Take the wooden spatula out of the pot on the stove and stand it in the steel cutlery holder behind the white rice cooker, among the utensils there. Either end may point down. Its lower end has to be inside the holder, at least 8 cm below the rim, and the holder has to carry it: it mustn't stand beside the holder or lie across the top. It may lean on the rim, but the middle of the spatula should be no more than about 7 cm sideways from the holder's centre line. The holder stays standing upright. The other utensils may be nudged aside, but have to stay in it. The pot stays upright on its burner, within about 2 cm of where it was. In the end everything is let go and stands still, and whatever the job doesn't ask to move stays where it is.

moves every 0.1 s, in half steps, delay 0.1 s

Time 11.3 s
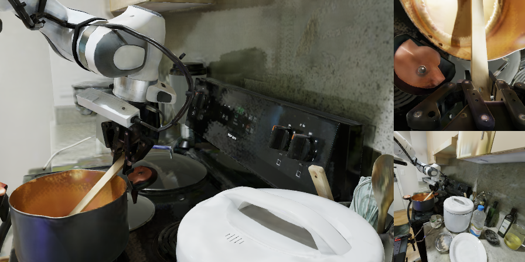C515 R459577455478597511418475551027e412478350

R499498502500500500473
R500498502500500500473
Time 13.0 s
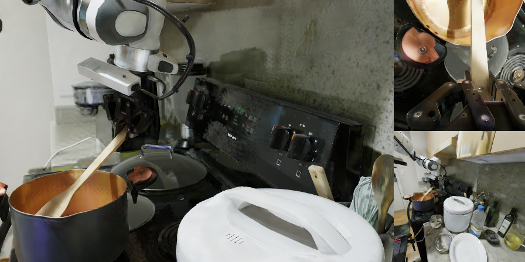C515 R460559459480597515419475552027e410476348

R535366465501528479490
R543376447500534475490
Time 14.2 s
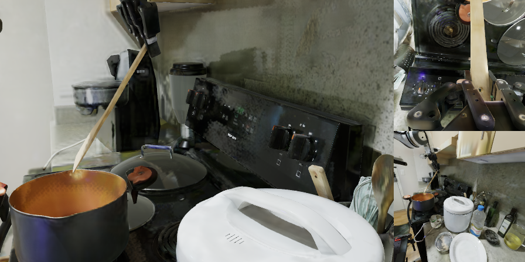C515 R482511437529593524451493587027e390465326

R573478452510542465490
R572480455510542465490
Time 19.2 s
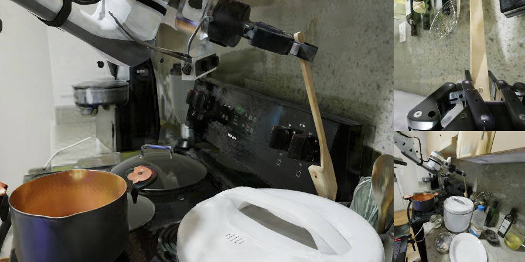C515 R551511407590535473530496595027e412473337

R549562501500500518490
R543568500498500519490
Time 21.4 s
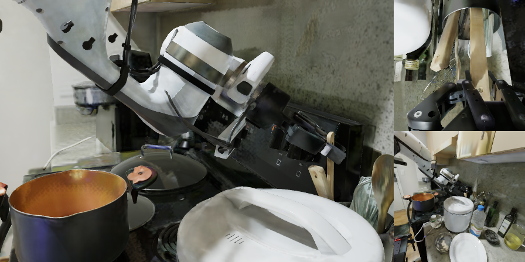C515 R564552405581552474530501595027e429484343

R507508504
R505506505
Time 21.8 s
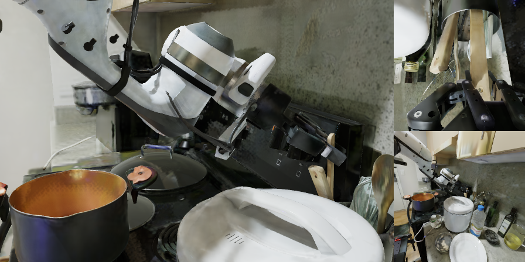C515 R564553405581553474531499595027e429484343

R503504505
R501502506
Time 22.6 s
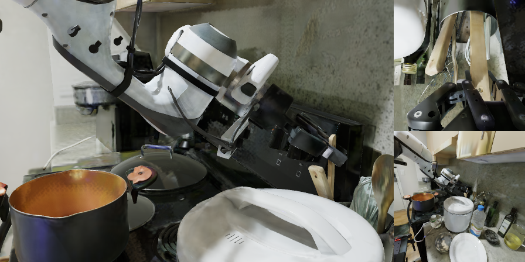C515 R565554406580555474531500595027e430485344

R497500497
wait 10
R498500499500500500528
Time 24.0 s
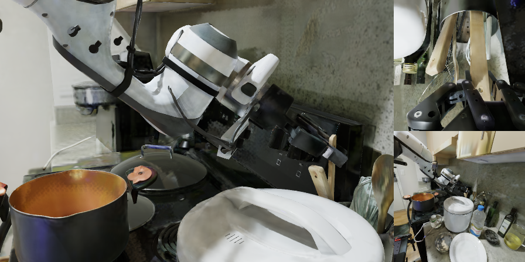C515 R565554406580554474531500595030e430485344

R498498499500500500522
R498498499500500500508
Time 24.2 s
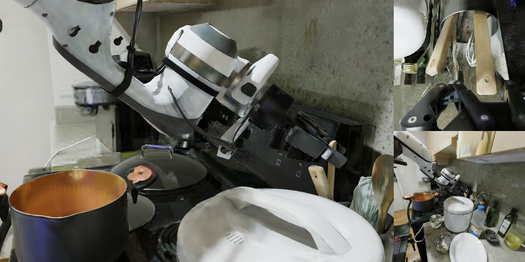C515 R565554406580554474531500595051e430485344

hold
hold
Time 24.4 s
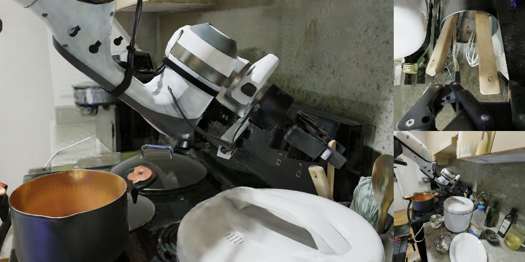C515 R565554406580554474531500595055e430485344

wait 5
R482488504
R465478510
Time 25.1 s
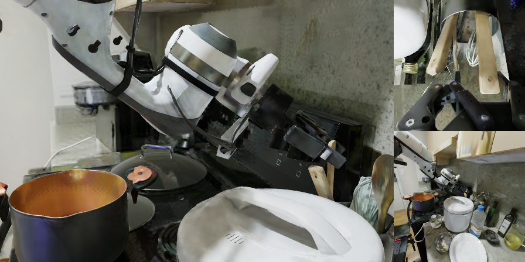C515 R564554406580554474531500595055e430485344

R437456521
R412436529
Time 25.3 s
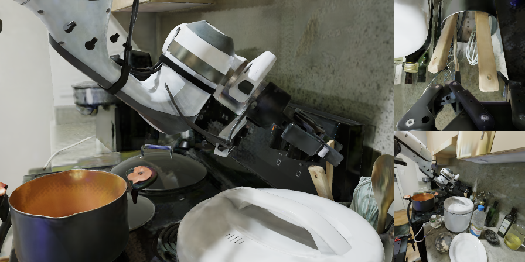C515 R563552406580554474531500595055e428484343

R401418531
R396408529
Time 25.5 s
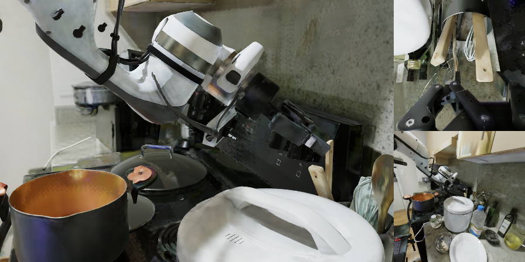C515 R557547409580555474531500595055e425481343

R414418520
R433434514
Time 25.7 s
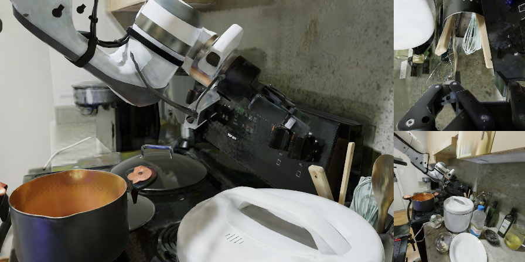C515 R549540412580554474531499595055e419478342

R464464504
R486488501
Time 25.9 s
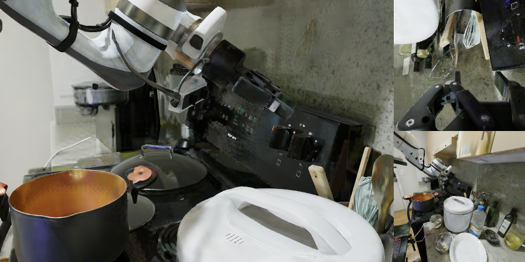C515 R543534413580554474531499595055e415475340

hold
R505508503
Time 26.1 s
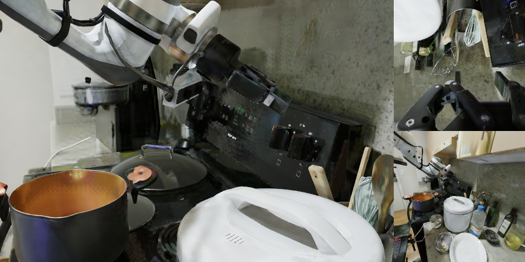C515 R542533413580554474531500595055e414474340

R507506503
R507502504
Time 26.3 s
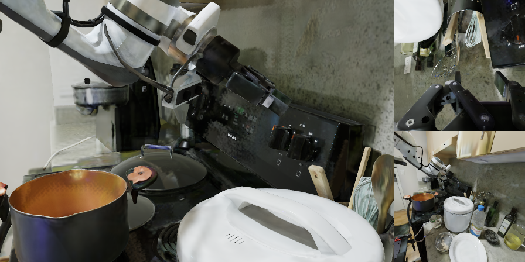C515 R541533412580554474531500595055e414474340

R509502504
R509500504
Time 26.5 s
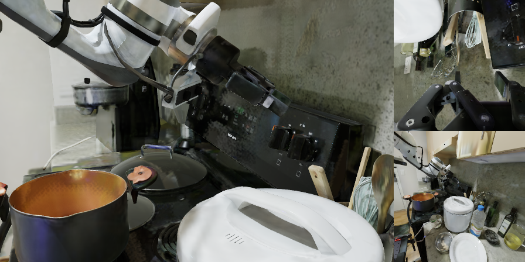C515 R541533412580554474531500595055e414474340

R507500504
R508500506
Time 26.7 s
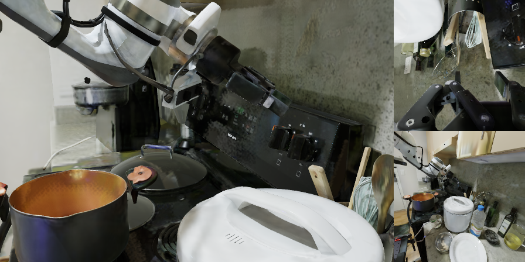C515 R542533412580554474531500595055e414474340

R508500506
R506500507
R506502507
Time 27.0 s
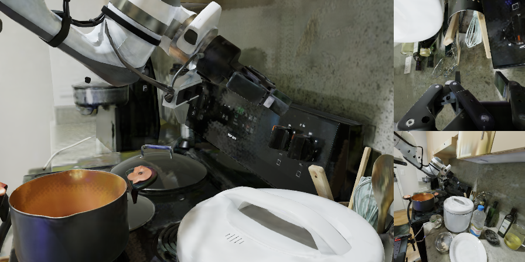C515 R542533412580554474531500595055e414474340

R506502507
R503502505
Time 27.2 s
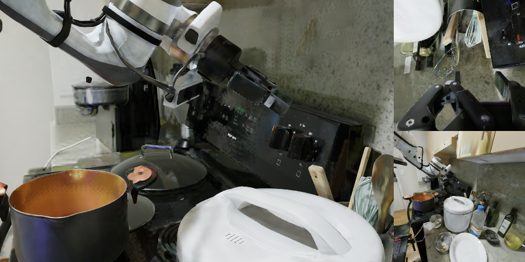C515 R542533412580554474531500595055e414474340

R501502504
hold
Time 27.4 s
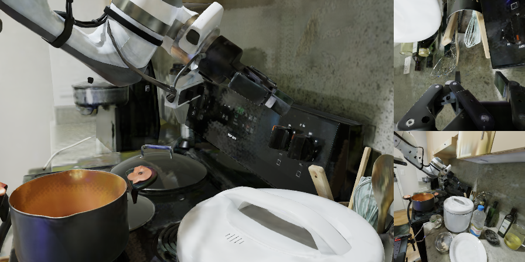C515 R543534413580554474531500595055e414475340

hold
hold
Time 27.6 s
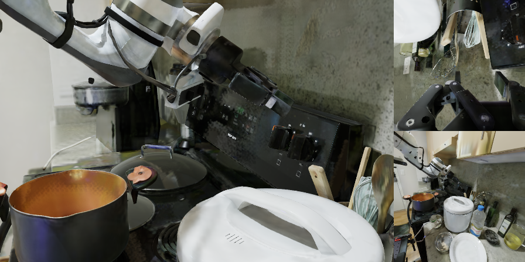C515 R543534413580555474531500595055e415475340

hold
hold
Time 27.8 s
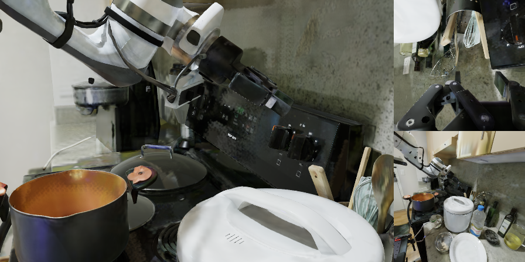C515 R543534413580555474531500595055e415475340

hold
hold
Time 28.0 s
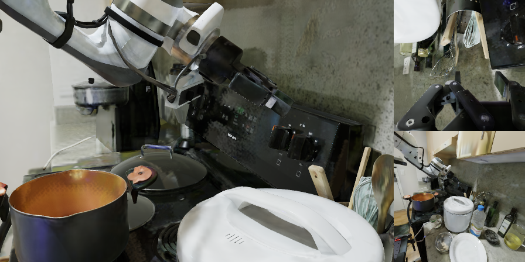C515 R543534413580555474531500595055e415475340

hold
hold
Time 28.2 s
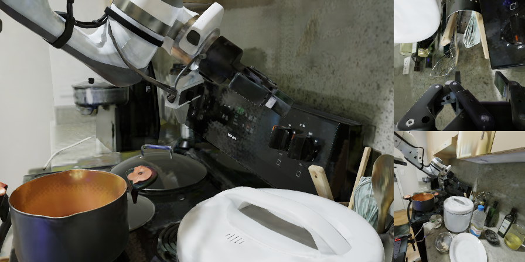C515 R543534413580555474531500595055e415475340

hold
hold
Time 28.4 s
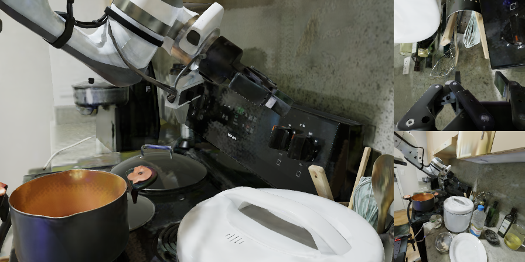C515 R543534413580555474531500595055e415475340

hold
hold
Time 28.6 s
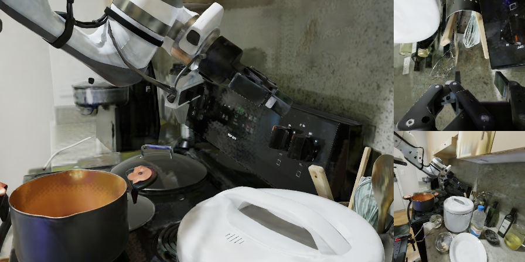C515 R543534413580555474531500595055e415475340

done
